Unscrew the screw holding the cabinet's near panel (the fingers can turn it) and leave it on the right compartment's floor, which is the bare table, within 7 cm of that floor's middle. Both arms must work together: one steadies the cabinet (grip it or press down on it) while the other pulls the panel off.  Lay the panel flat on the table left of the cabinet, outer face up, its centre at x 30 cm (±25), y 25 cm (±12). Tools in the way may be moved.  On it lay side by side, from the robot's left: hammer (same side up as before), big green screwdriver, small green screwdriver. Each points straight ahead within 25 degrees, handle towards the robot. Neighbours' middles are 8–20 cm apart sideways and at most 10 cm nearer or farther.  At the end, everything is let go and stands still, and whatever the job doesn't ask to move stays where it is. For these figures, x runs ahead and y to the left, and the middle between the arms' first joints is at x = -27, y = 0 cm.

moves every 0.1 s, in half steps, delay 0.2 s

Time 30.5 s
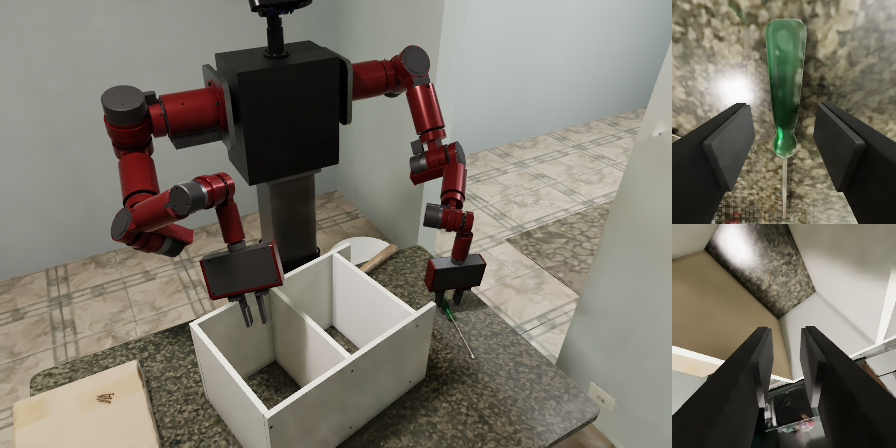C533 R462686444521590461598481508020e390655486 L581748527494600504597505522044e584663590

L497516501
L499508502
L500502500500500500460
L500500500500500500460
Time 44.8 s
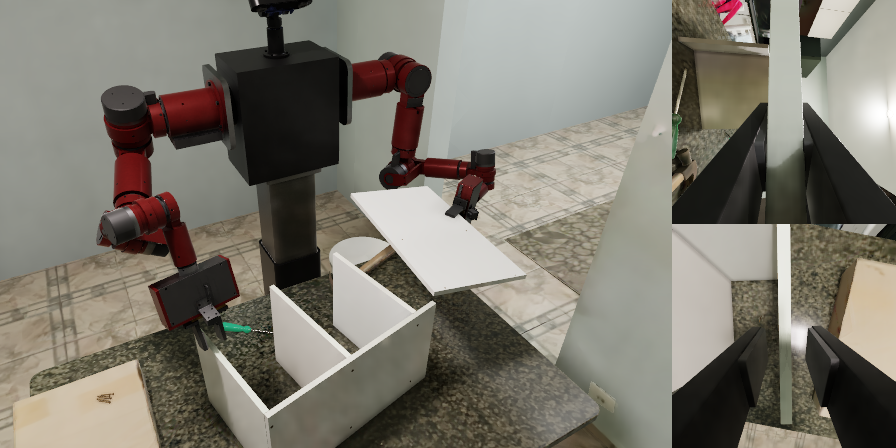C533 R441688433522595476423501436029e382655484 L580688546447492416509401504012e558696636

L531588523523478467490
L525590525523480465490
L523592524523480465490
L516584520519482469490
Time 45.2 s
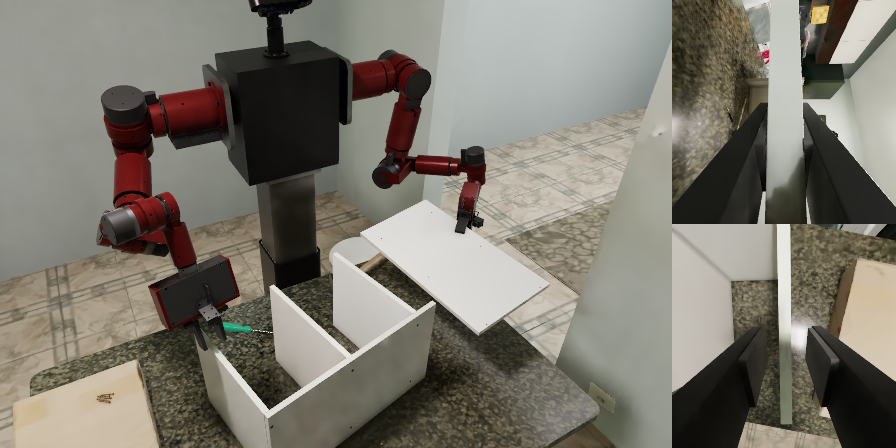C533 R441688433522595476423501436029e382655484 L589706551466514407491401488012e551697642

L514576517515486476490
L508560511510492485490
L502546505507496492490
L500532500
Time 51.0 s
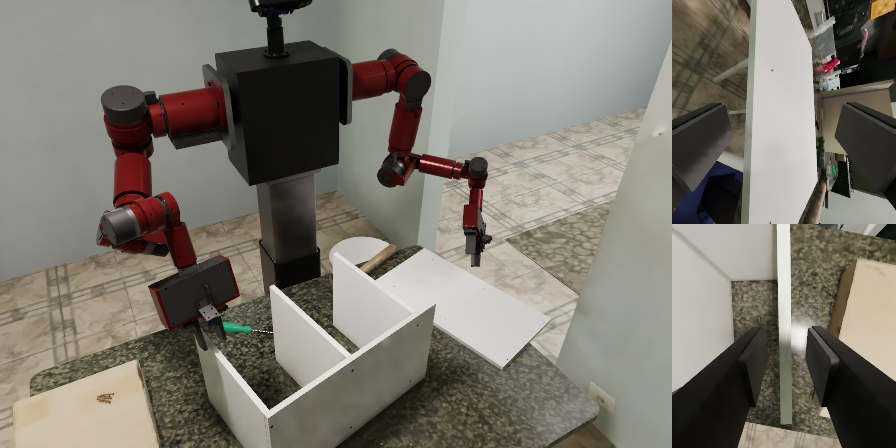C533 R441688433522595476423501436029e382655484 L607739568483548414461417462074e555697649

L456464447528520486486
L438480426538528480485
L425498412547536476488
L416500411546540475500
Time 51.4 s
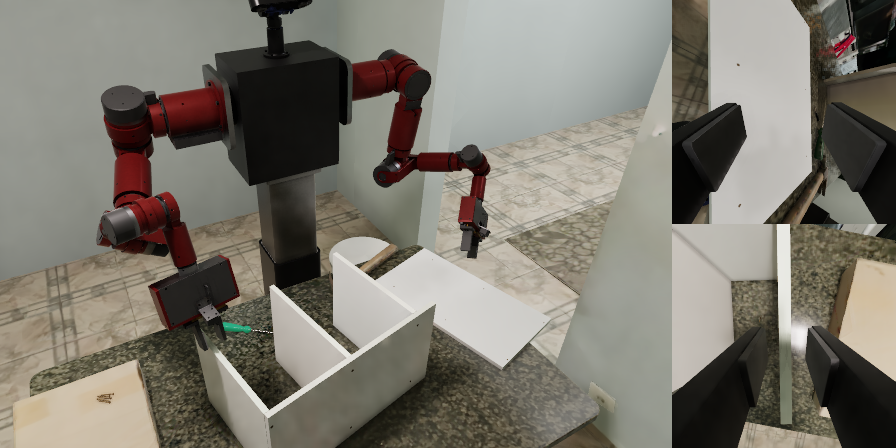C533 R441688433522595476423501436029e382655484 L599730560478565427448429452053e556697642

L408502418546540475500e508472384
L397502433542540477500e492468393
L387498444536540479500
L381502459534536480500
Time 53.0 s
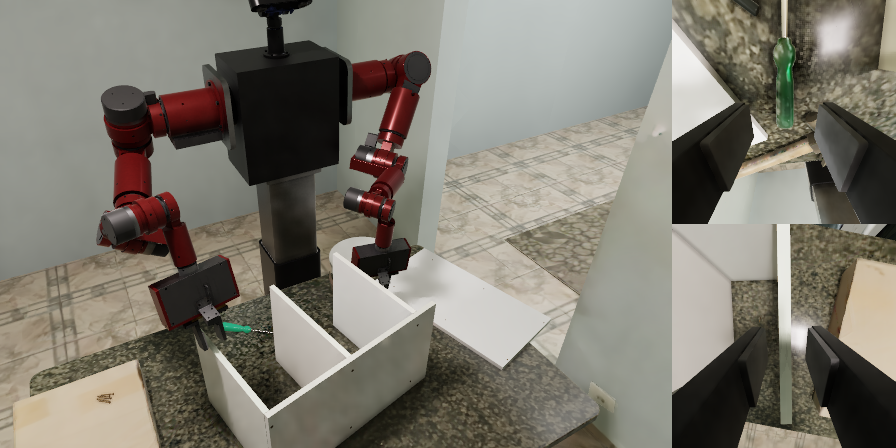C533 R441688433522595476423501436029e382655484 L530735530495599514405500470046e544670587

L498522504
L497544505
L494560506500498500500
L496558507e519502499
L499554506e520496493
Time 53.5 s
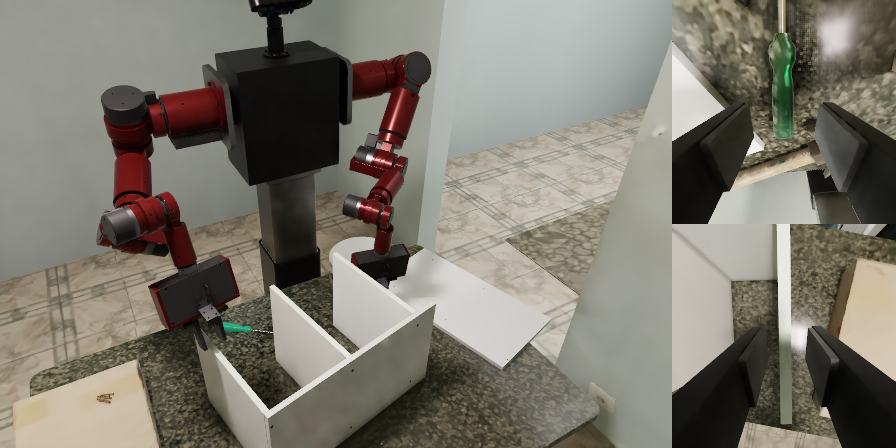C533 R441688433522595476423501436029e382655484 L529742530495599513405500469046e544671587

L510540503
L504524502
L500514500
L500508500
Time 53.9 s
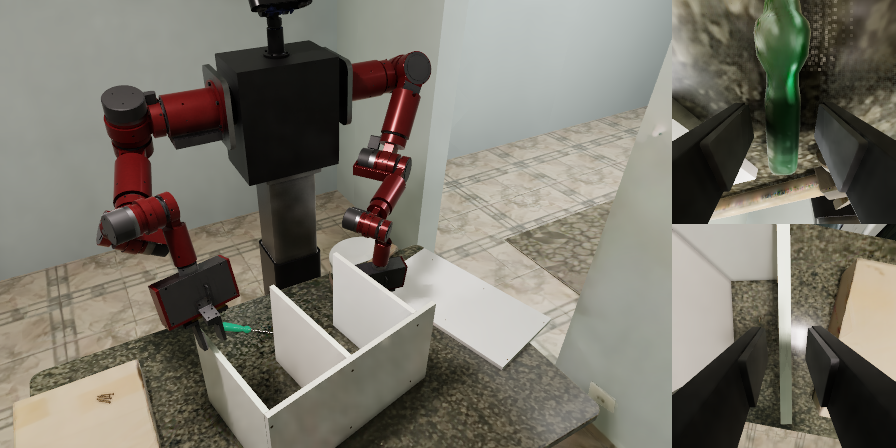C533 R441688433522595476423501436029e382655484 L529752531495599514405500468046e546671587

L500502500500500500460
L500500500500500500460e509496496
L500500500500500500473e509496496
L504500500501500498478
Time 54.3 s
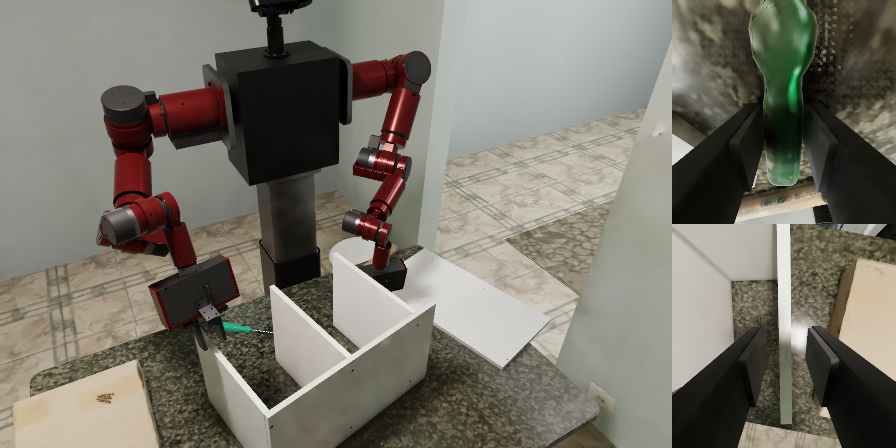C533 R441688433522595476423501436029e382655484 L528753531495599514405500468025e546670587

L500500500500500500478
L500500500500500500478
L502488501
L500474500
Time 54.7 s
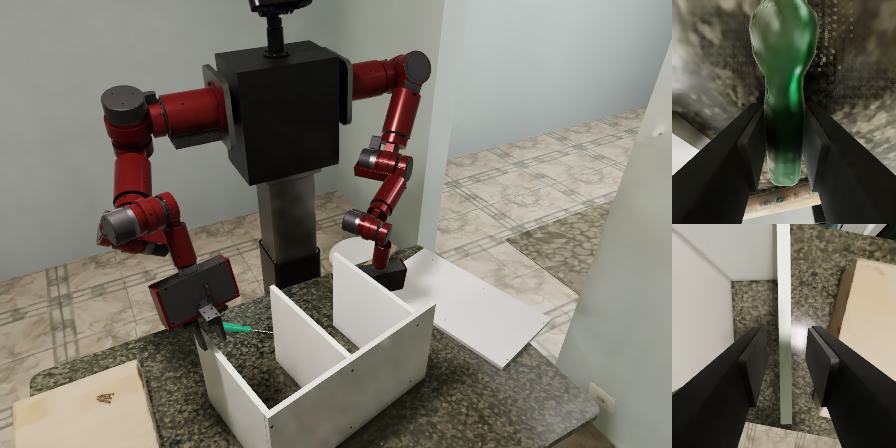C533 R441688433522595476423501436029e382655484 L528753531495599514405500468023e547670586

L498460499
L498448499
L498458499
L498470499e520498497
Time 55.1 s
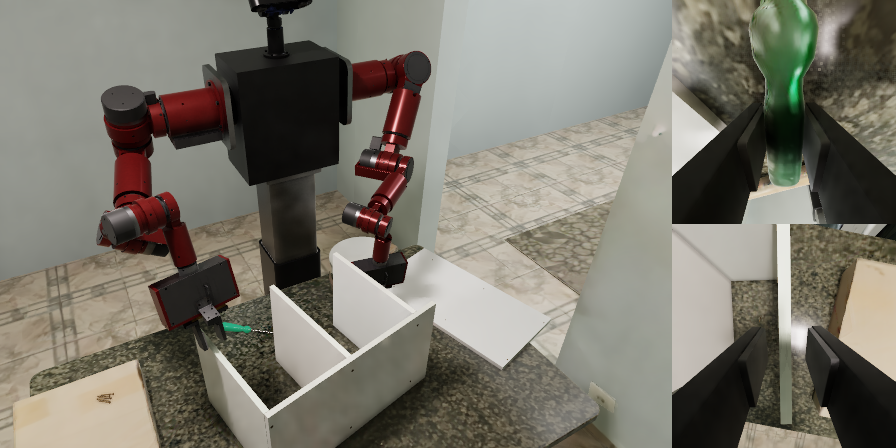C533 R441688433522595476423501436029e382655484 L529746531496599514405500468023e548671587

L500486500e518496496
L506498497
L500500500
hold
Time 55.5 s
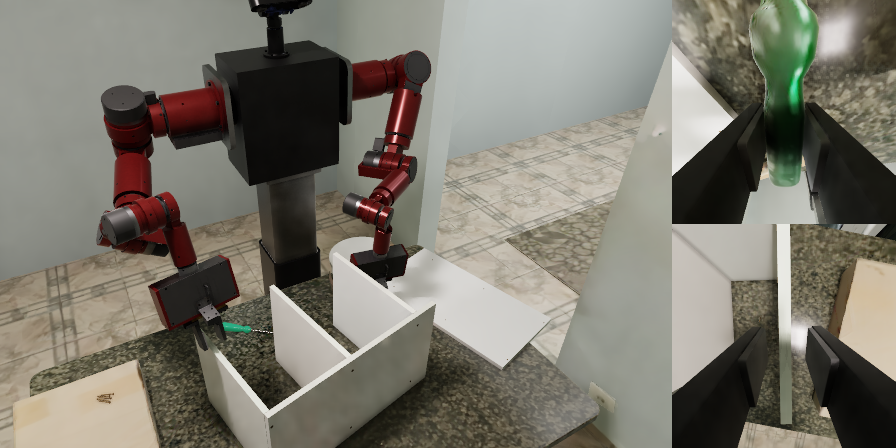C533 R441688433522595476423501436029e382655484 L529741531495599514405500468023e550671587

hold
hold
L512498507
L525496516500496500490
L548496528500492500490
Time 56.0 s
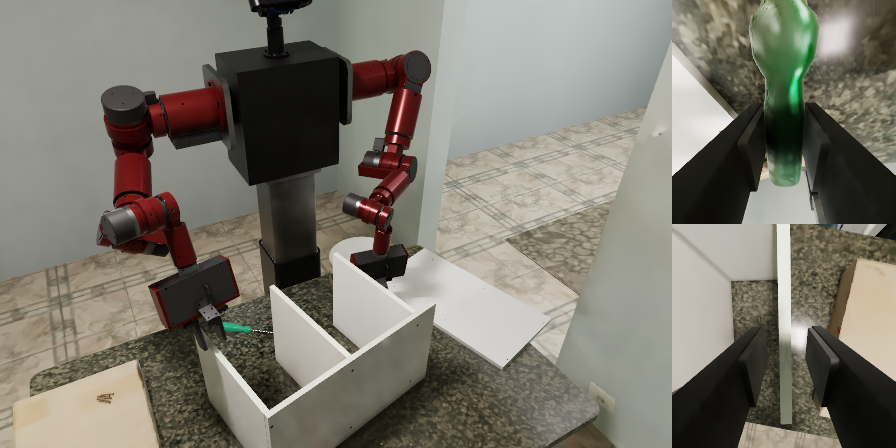C533 R441688433522595476423501436029e382655484 L529741531495599514405500468023e551671587

L568496539500490500490
L589498550500486500490
L606496557500482500490
L607504555500480500490
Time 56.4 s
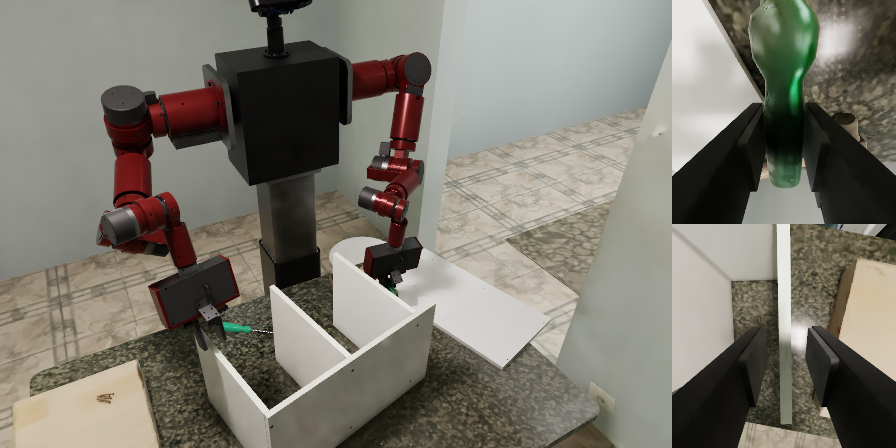C533 R441688433522595476423501436029e382655484 L541739537495599513407500463023e559678594

L603508553500478500490
L585518544500482500490
L566530533500486500490
L540536522503492499490
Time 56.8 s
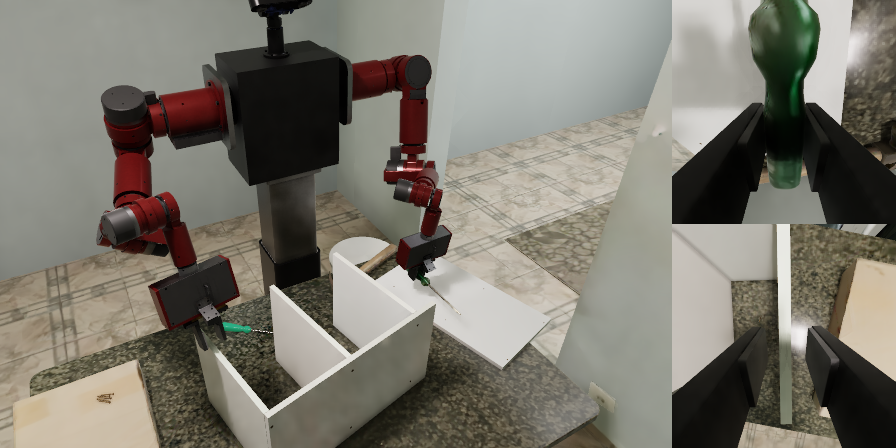C533 R441688433522595476423501436029e382655484 L563740549492599512414499449023e570685606

L519538510503496499490
L507528504
L503520504
L499512502
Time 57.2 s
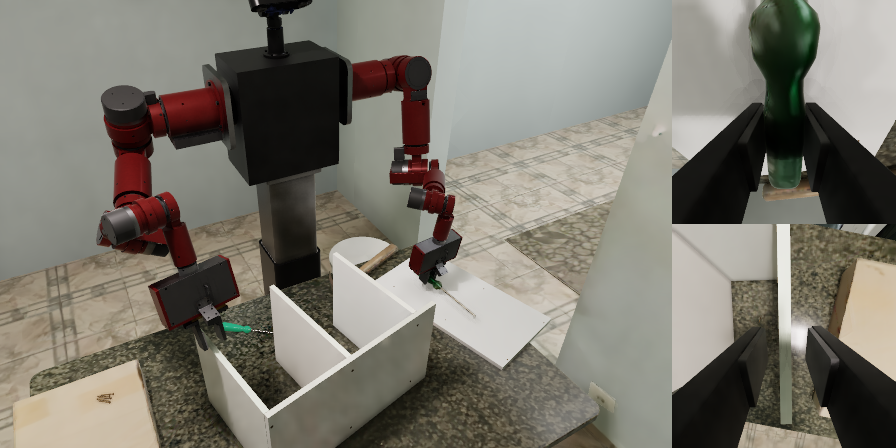C533 R441688433522595476423501436029e382655484 L570747552492599512417500444023e574687611

L499506502
L500502500500500500516
L500500500500500500516
L500500500500500500509
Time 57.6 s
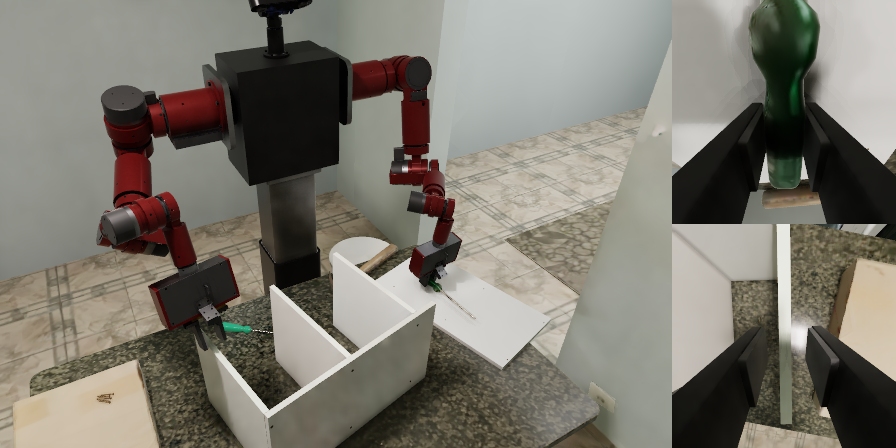C533 R441688433522595476423501436029e382655484 L570749552492599512417500444026e574687611

hold
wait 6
L500490500
L500480500
L498464499497502501500
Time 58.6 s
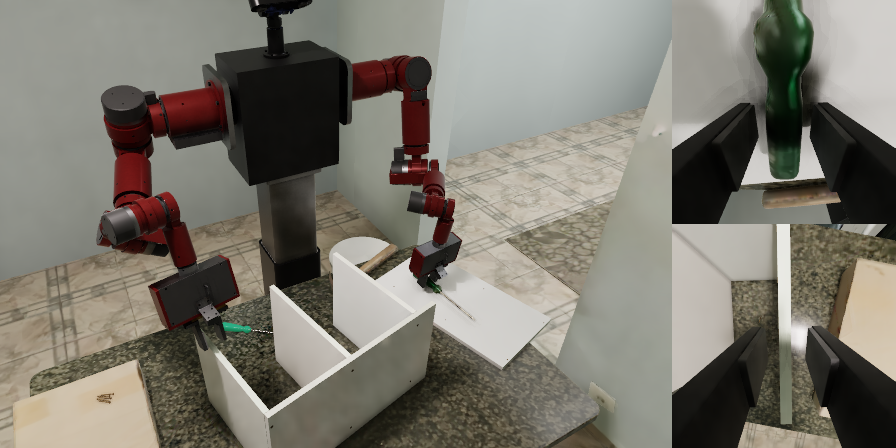C533 R441688433522595476423501436029e382655484 L570749553492599513417500444039e574687611

L494450499497504501500
L477450501497516501507
L459450505496530500507
L431464510493548501506
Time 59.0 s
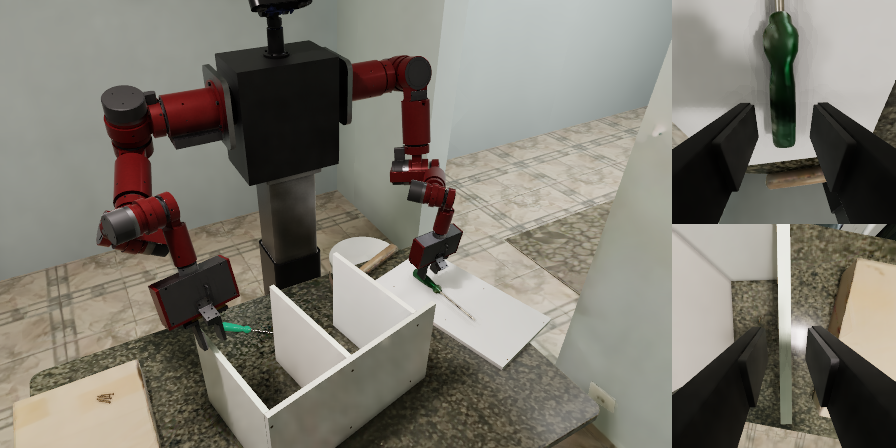C533 R441688433522595476423501436029e382655484 L570742553492599512416500445039e574687611

L410478515490562501500
L398490520490572501500
L388500522489576503500
L388504522489576503500
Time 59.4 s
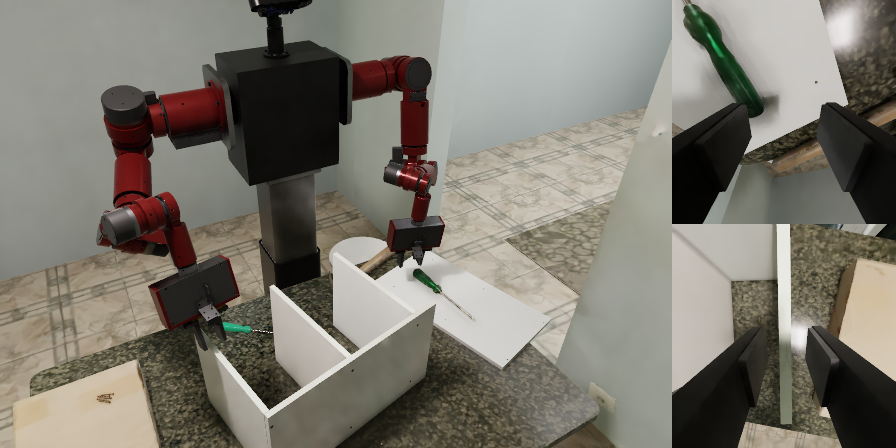C533 R441688433522595476423501436029e382655484 L553733556496600508401497486049e571688611

L390506522490578501500e450514505
L405506519491566500500e443516508
L411506518492554502500
L441506512495538502500
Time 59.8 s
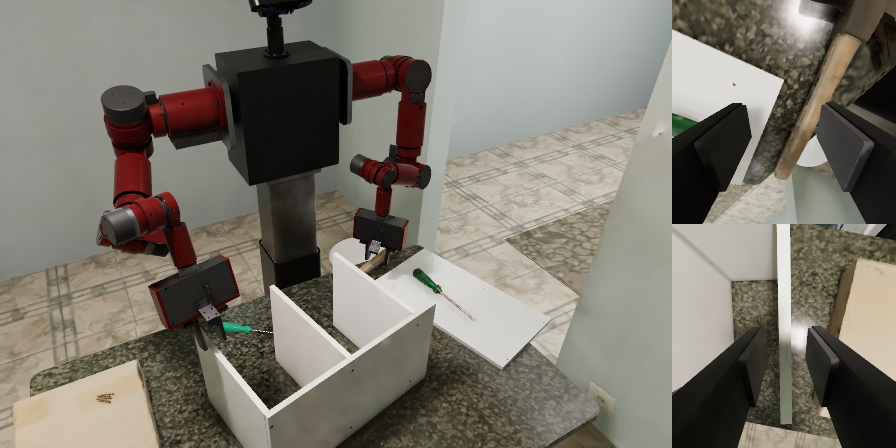C533 R441688433522595476423501436029e382655484 L532734559498600503408497538049e565690611

L464504508497522501500
L479502505499510502500e465510515
L491500504
hold
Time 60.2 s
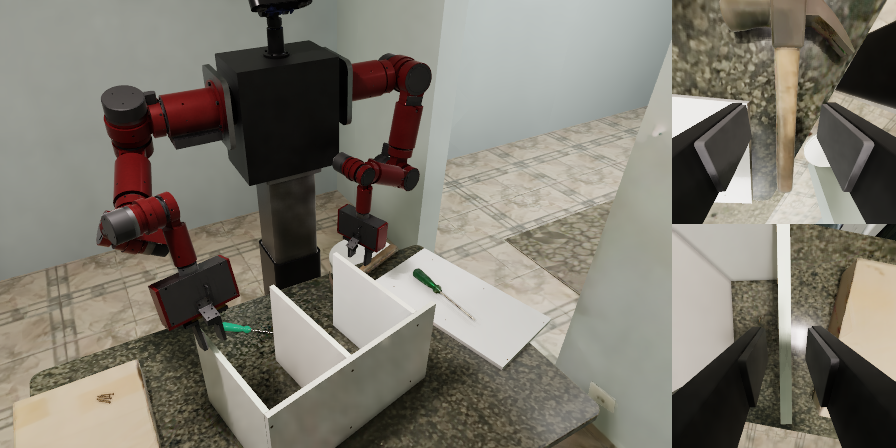C533 R441688433522595476423501436029e382655484 L519735562498600499424499564049e556692613

hold
hold
L498510499
L497522496
L497542496e476510523
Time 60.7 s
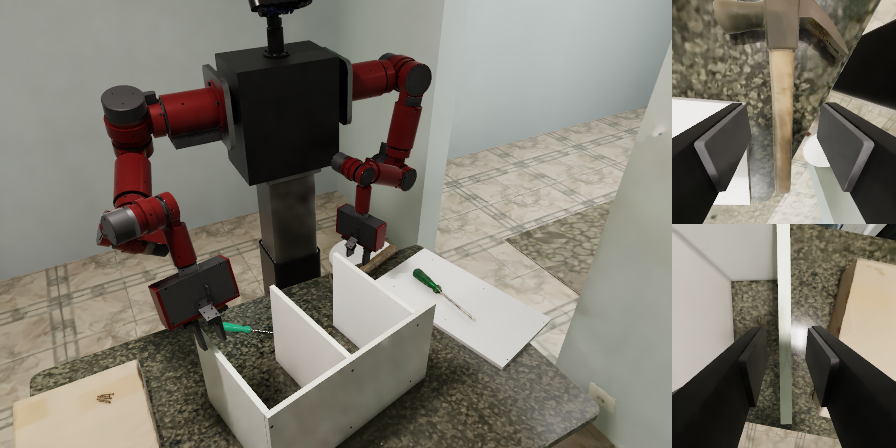C533 R441688433522595476423501436029e382655484 L517735562497600499424498565049e553693615

L497558496500502500500e468514530
L492560502
L496556503
L501540503e473506520
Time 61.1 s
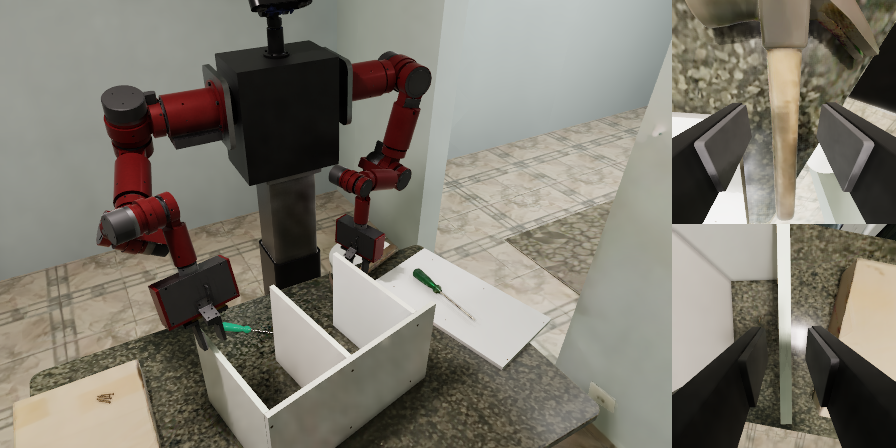C533 R441688433522595476423501436029e382655484 L517745561496600498425498566049e550695619

L503524504e462506520
L494514503
L497508501
L500504500500500500460e480500507
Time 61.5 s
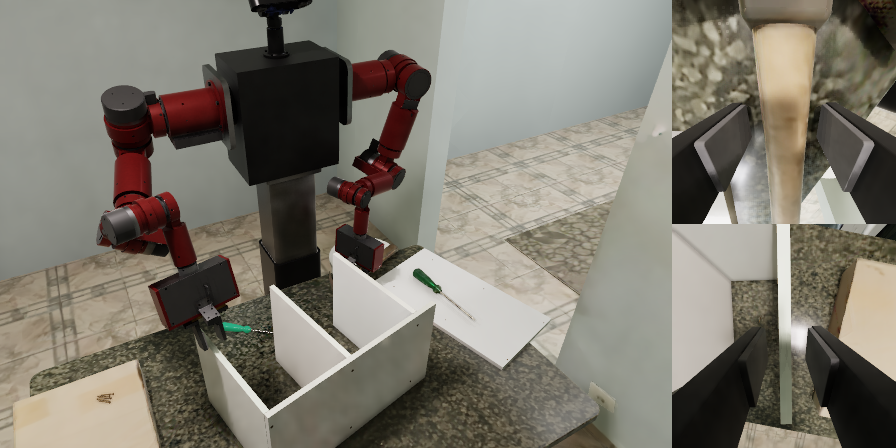C533 R441688433522595476423501436029e382655484 L517753561497600499425498566049e546696622

L500502500500500500460e480500507
L495500502502500501469
L499500502500500500472
L500500500500500500472
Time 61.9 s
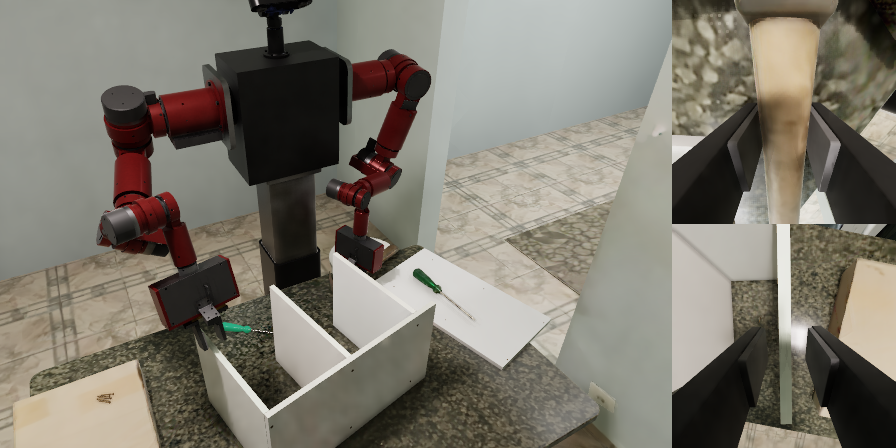C533 R441688433522595476423501436029e382655484 L517753561497600499424498566029e543696623

L500500500500500500472
L500488500
L500476500
L498458499
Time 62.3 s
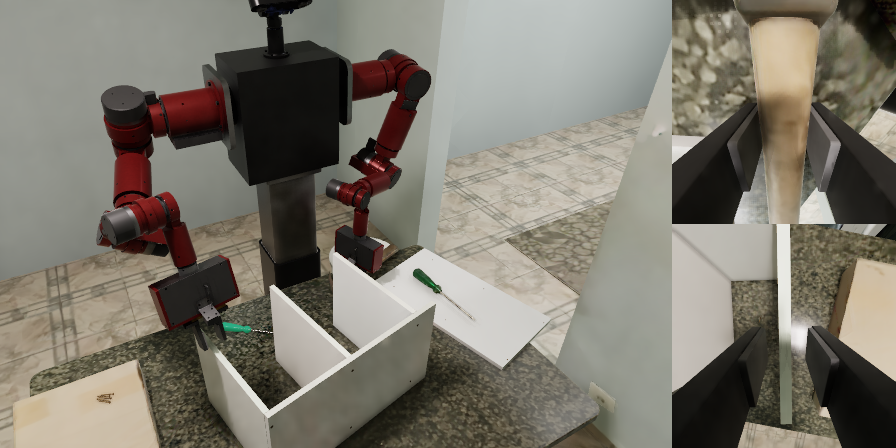C533 R441688433522595476423501436029e382655484 L516753561497600499424498566029e543696623

L499444497e461492497
L498454495e455492499
L491468500
L497484501
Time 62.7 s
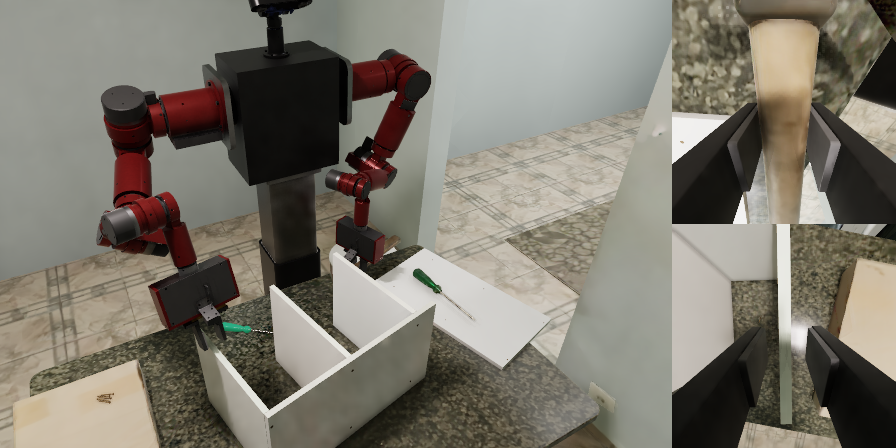C533 R441688433522595476423501436029e382655484 L517744561497600499425499566029e539695623

L499496497
hold
hold
hold
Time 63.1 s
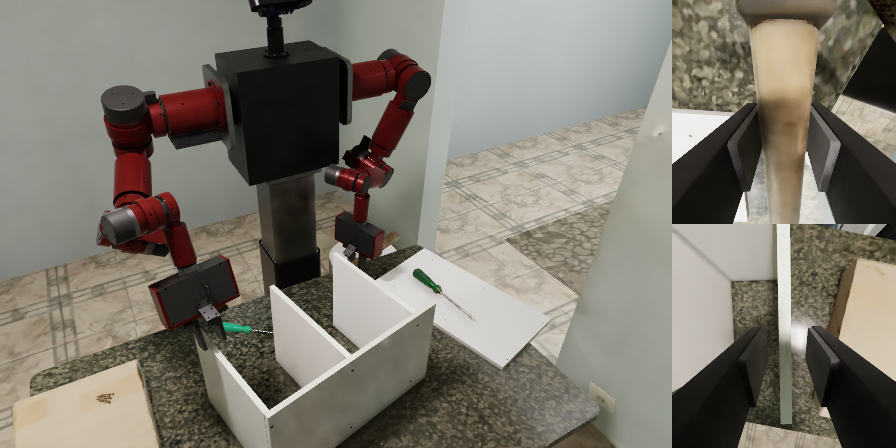C533 R441688433522595476423501436029e382655484 L517741561497600499424498566029e537695622

L514498496500494500490
L526496494500488500490
L552494487500474500490
L576492482500462500490
L596490477500452500490e513496489
L610488473500446500490
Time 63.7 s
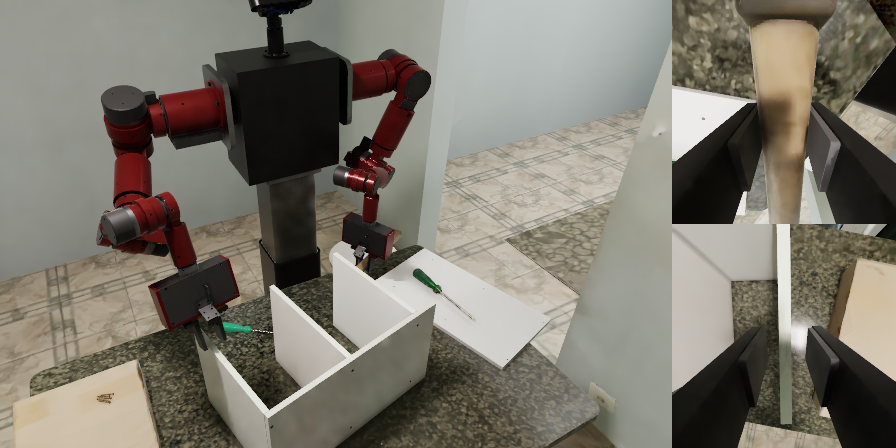C533 R441688433522595476423501436029e382655484 L523740560496600499418498557029e538695622

L613486472500444500490
L617486472498444499490
L617490472498448499490
L619492473500450500490
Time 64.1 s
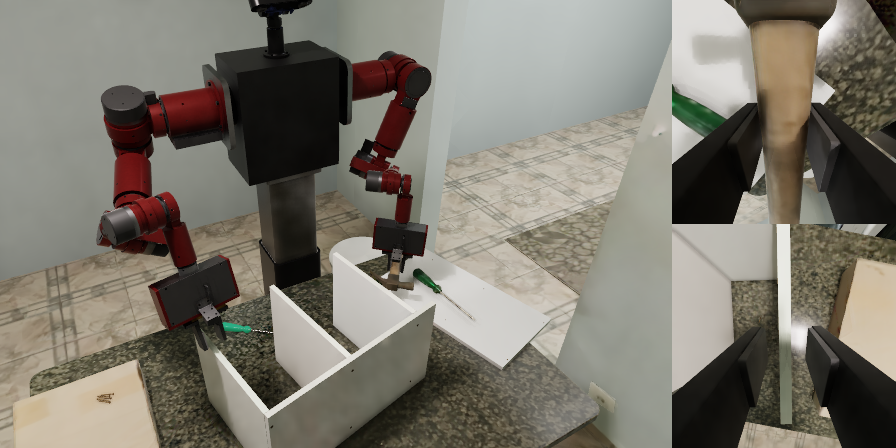C533 R441688433522595476423501436029e382655484 L549738554497600498401498515029e543693617

L619496473500456500490
L620500476501462498490
L622502477501464498490
L622502477498466499490
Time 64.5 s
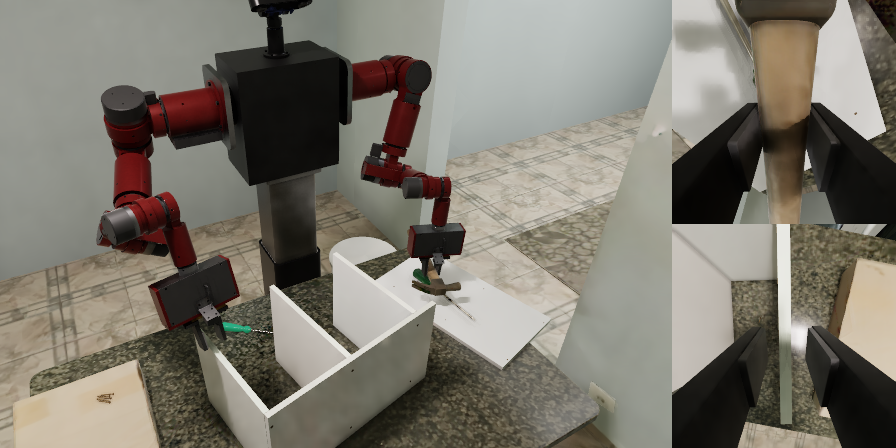C533 R441688433522595476423501436029e382655484 L571737549498600497401497483029e551690611

L619504478499468497490
L615508480501468498490
L592518486500474500490
L572528489500480500490
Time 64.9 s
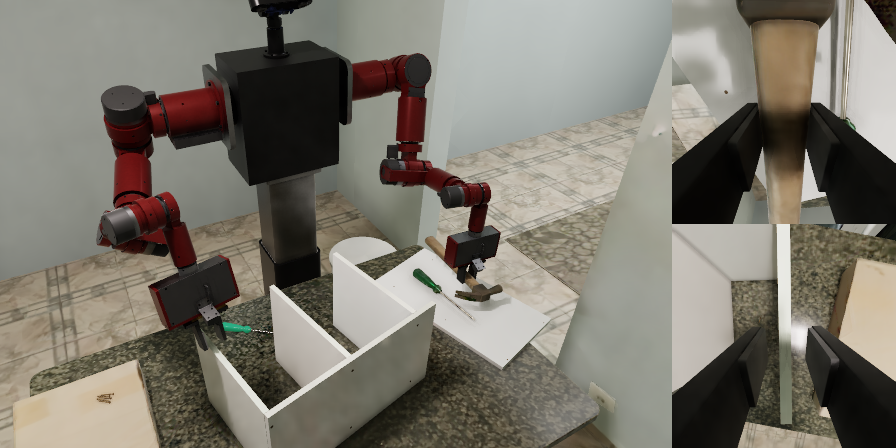C533 R441688433522595476423501436029e382655484 L600739543499600497410498456029e566683604

L542532493501488498490
L522532498
L508526502
L504516502
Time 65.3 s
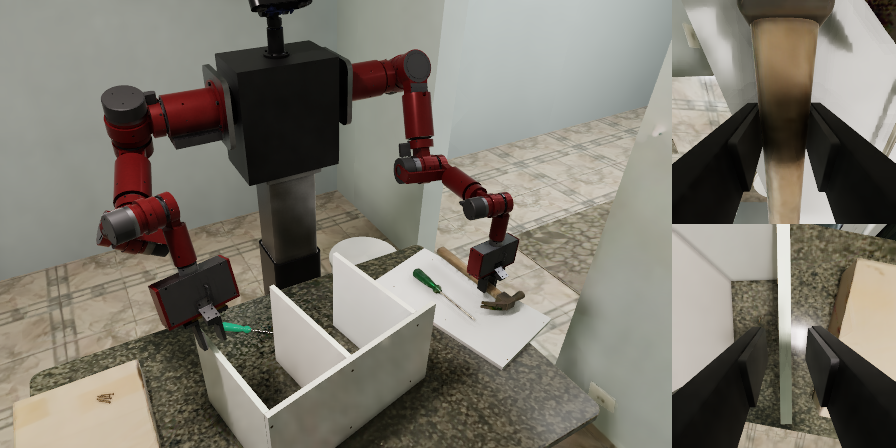C533 R441688433522595476423501436029e382655484 L612746541500600496416498445029e575678601

L500512500
L502506501
L502502501500498500515
L502500501500498500515
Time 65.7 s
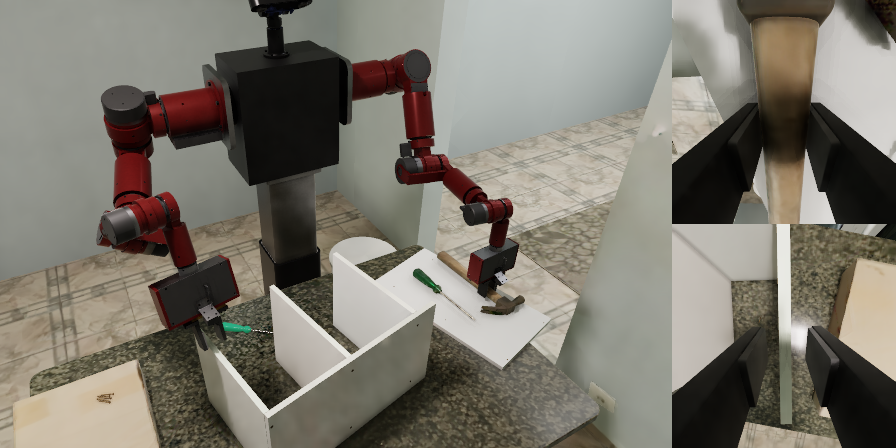C533 R441688433522595476423501436029e382655484 L613749541500600497416498445029e576677601

L500500500500500500509
hold
hold
hold
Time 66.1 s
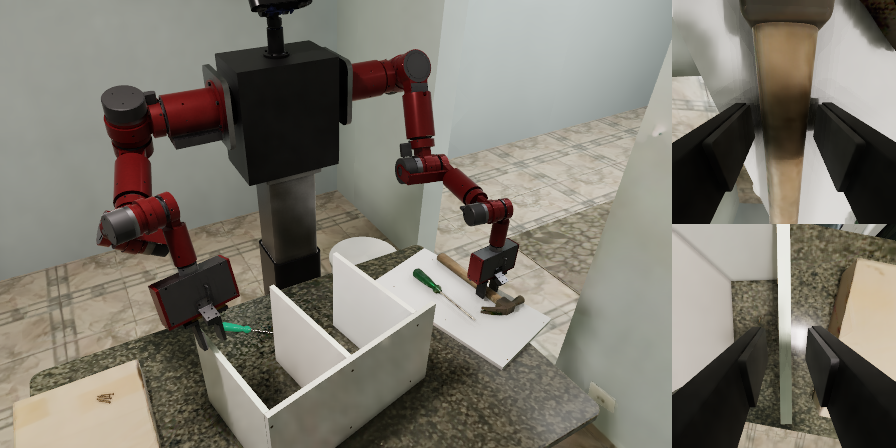C533 R441688433522595476423501436029e382656484 L613750541500600497417498445044e576677601

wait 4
R506504515500496500500 L500490500
R509506530500492500500 L500482500
R515514556501486503500 L500468500
R519522578500480504500 L500456500
R525528600499474506500 L501452498
R530532616501472507500 L499452497
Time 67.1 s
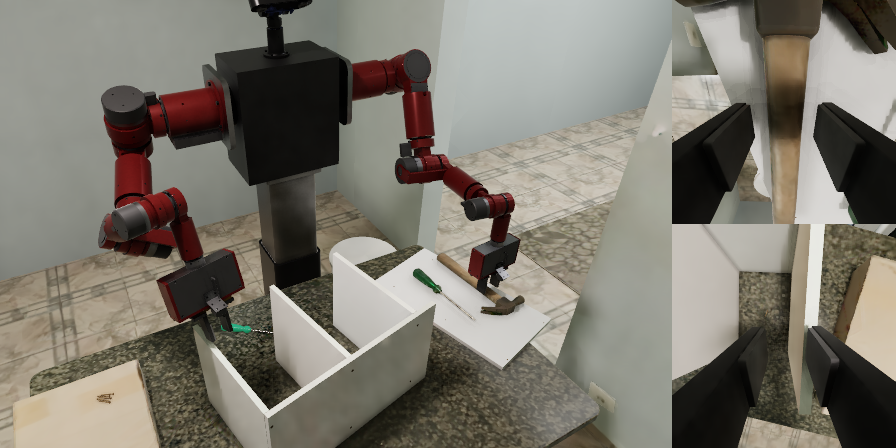C533 R444690443522595478429500430029e382659486 L613744541500600497417499445044e576677600

R532532622501470507500 L499464497
R532532622501470507500 L501476498
R535532621501470507506 L501488498
R534530623501468507506
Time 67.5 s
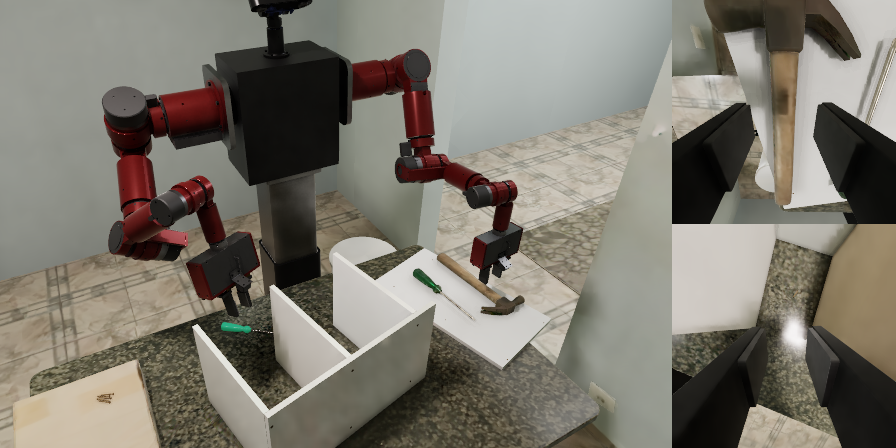C533 R450696467521596482446496416029e384667492 L613735541500600497417498445044e576676599

R530532621501470507500
R530534616499470506500
R517550595501474507500
R503564574505478507500
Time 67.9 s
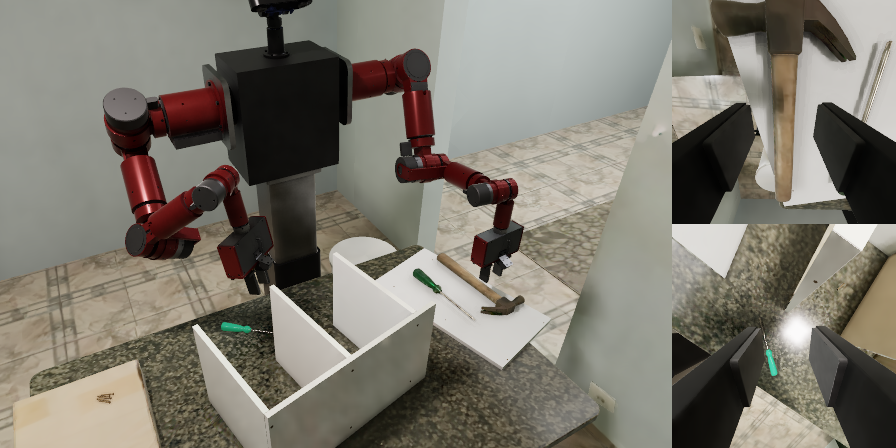C533 R456703493519597487467494406035e390674500 L613734541500600497417498445044e576676599

R484584542507484508500
R469602515509490509500
R463598501510494507500
R463588493508496507500
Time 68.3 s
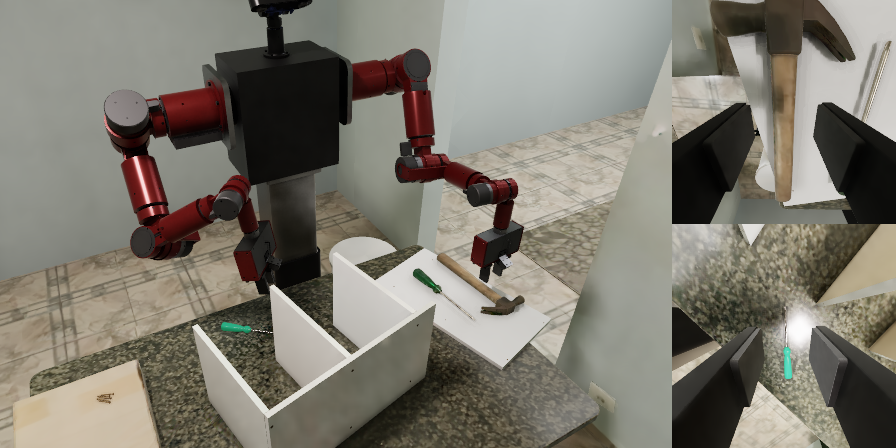C533 R456718506516598493482496402035e388680507 L613734541500600497417498445044e576676599

R472564494506498506500
R480542496504498505500
R489520499
R496504500
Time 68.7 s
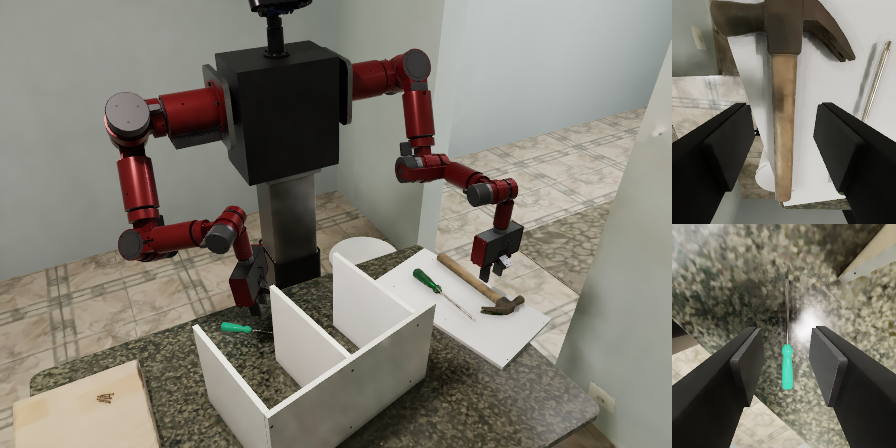C533 R450735505512599498485500401035e379684510 L613734541500600497417498445044e576676599

hold
hold
R500510500500502500490
R503522499500502500490
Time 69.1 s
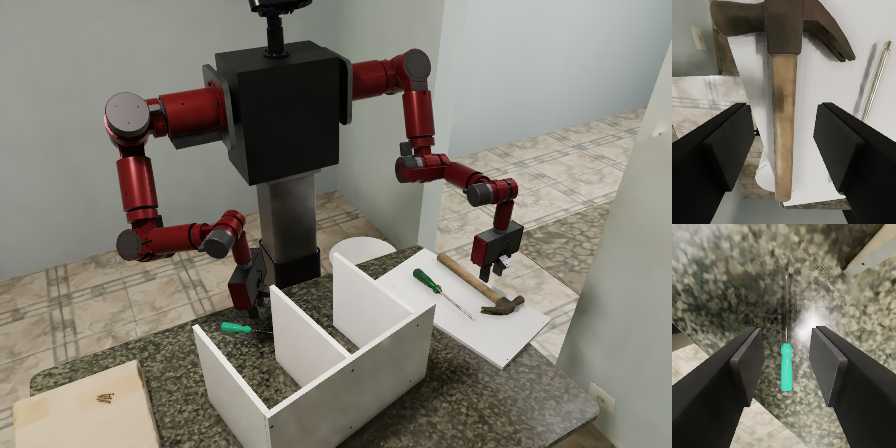C533 R449736505512599499486501401035e378685511 L613734541500600497417498445044e576676599

R504544497500502500495
R504560497
R500558500
R499554502e496500500
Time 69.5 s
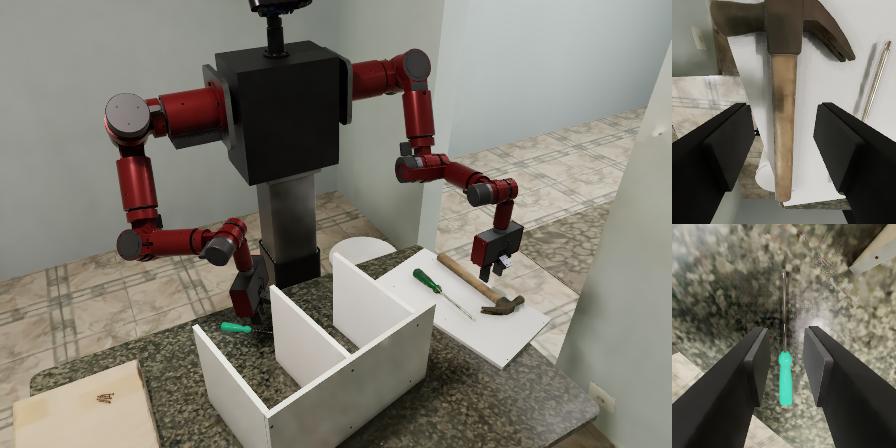C533 R450743504512599498484500401025e377686512 L613734541500600497417498445044e576676599

R499540502e497496494
R495526497
R498514499
R498508499
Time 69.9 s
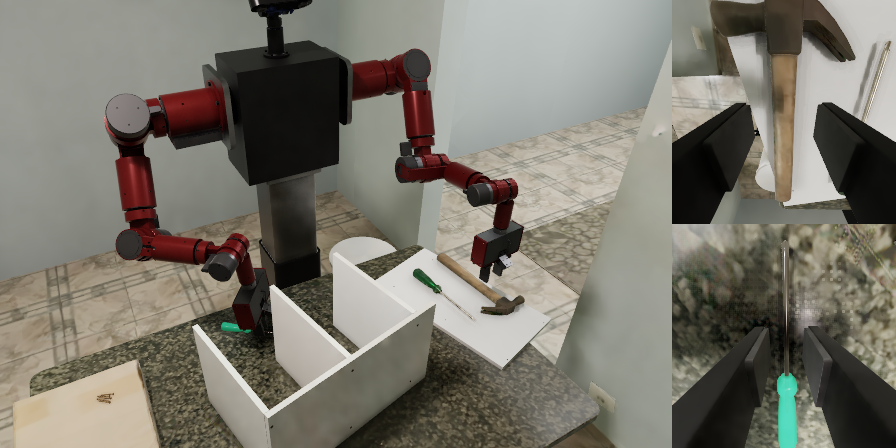C533 R450752504512599499484500401025e376686513 L613734541500600497417498445044e576676599

R500504500500502500475
R499500502499502502475
R500500500500500500493
hold
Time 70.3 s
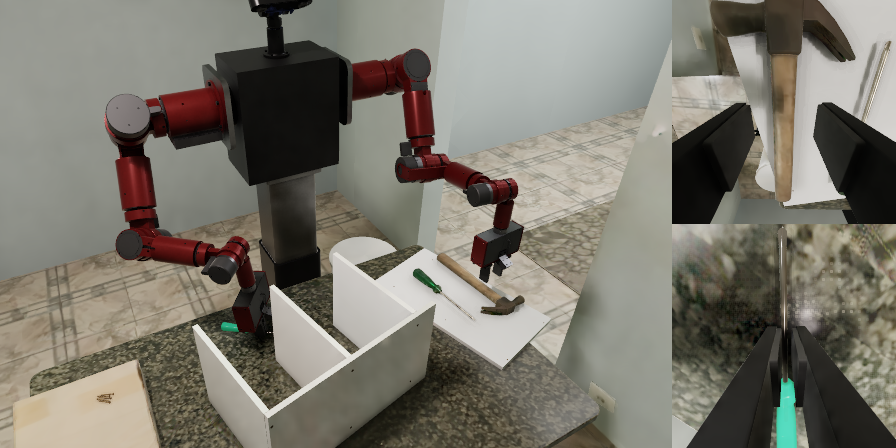C533 R450755504512599498483500401007e376686513 L613734541500600497417498445044e576676599

hold
hold
R500488500
R500476500
R503458499e502486479
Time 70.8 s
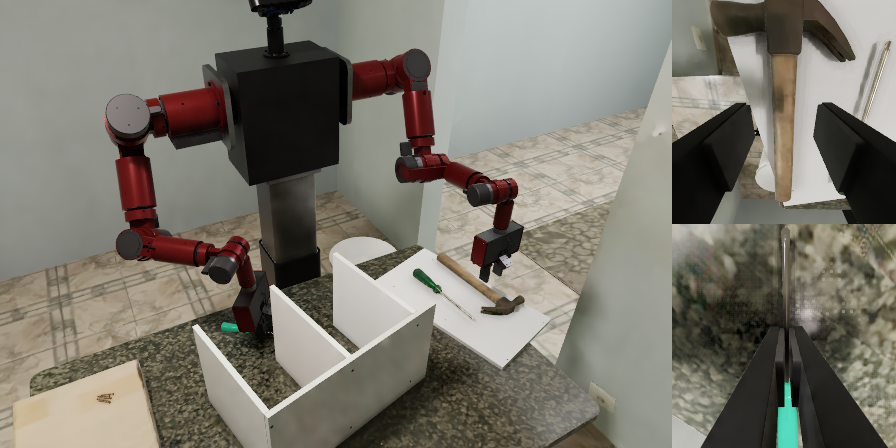C533 R450754504512599498484500401003e376686513 L613734541500600497417498445044e576676599

R503444499e505482473
R500454496
R502468496
R501484498
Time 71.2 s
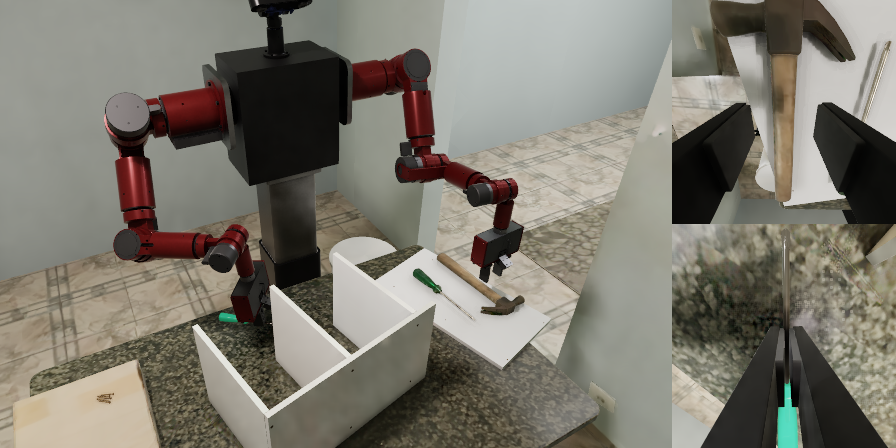C533 R450746505511599499483501401003e377684510 L613734541500600497417498445044e576676599

R501496498
hold
hold
R510492507503504499498 L493500501498510504500
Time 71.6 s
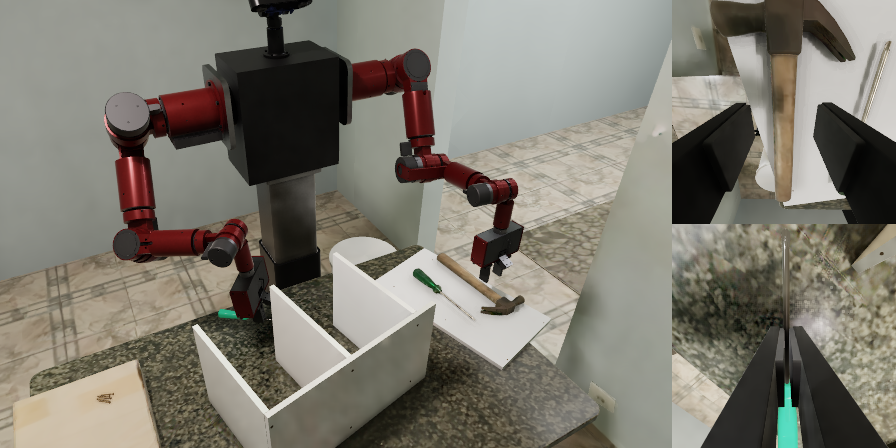C533 R450742504512599498484500401003e377683509 L613734541500600497417498445044e576676599

R518484517506508497498 L483498502497518505500
R537470532512514491498 L469498506493536510500
R551458544516518488498 L456498506488554514500
R566446558519524485498 L447496510487564516500
R578436567521528482498 L438494510484574517500
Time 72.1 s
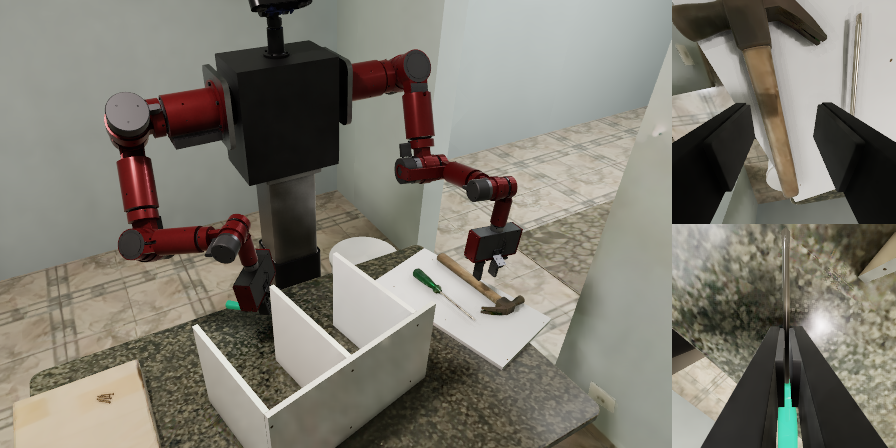C533 R456737509516599504475508404003e381684510 L607734541493599492406490466044e576678601

R583434570522528480498 L438494510483576518500
R580434571525528479498 L437496511485578519500
R586452564528530478498 L437494511483578518500
R591468558528534478498 L437494511483576518500
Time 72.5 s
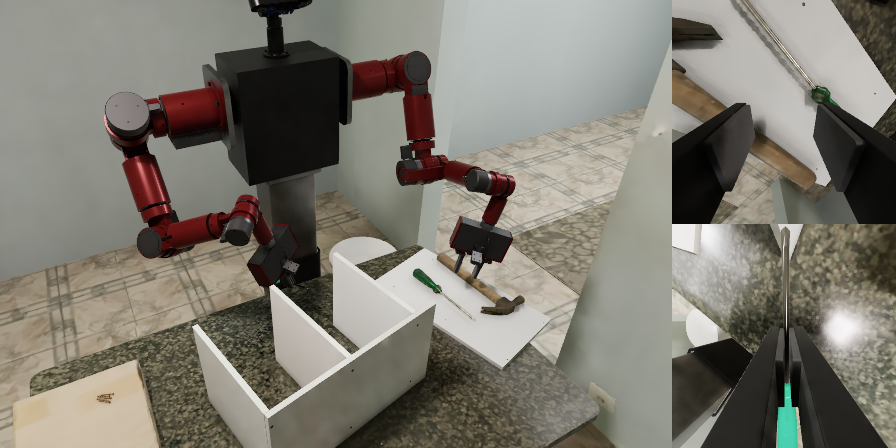C533 R472724523531594515457528414003e390685515 L593732543473596490406476525044e578680605

R595492551530536478498 L440494511486576517500
R600512543533538477498 L440492511486578517500
R588524534530534482498 L438492510483578518500
R576530527526528485498 L438492510483578518500
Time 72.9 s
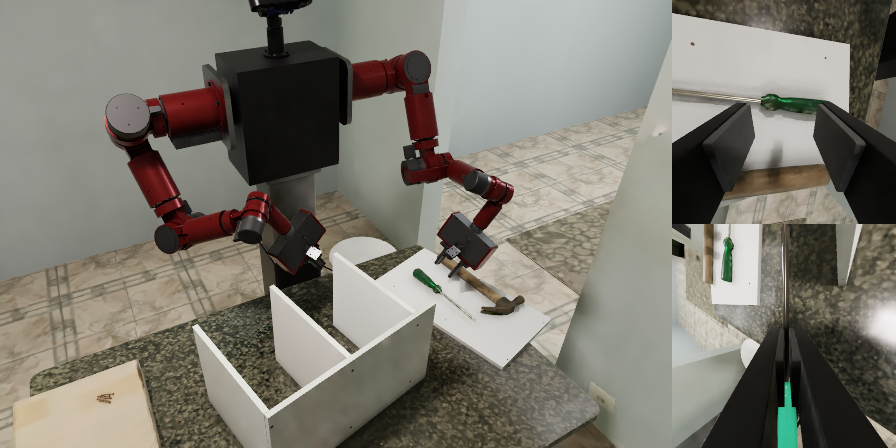C533 R494719534553582523443554438003e397688525 L578731546456590501444471578044e581678604

R553522520518520487498 L435490510483574518500
R531514514511512492498 L435490510482572517500
R514506508506506497498 L427490513468564517500
R503502504 L418488513456552519500
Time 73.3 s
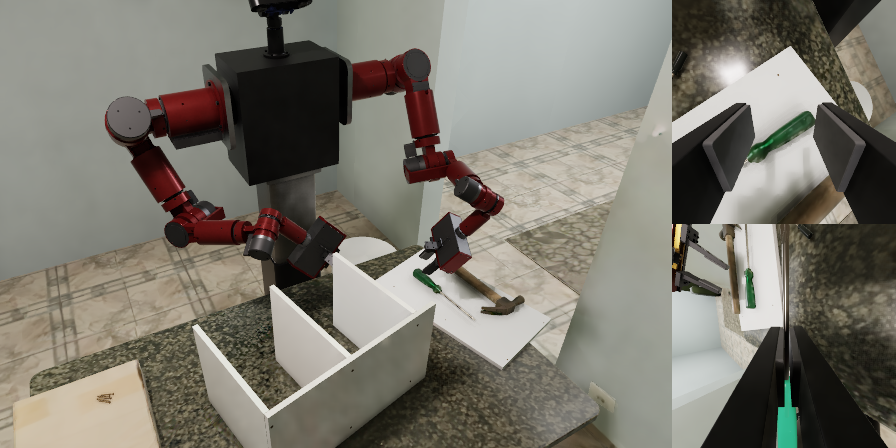C533 R509723539566571524440569459003e399691535 L564729549449584518502480598044e581675600

L407492520443540521500
L402490522432528525500e474580607
Re496498486 L399490527430522528500e470574623
Re495498484 L401490533428522527500
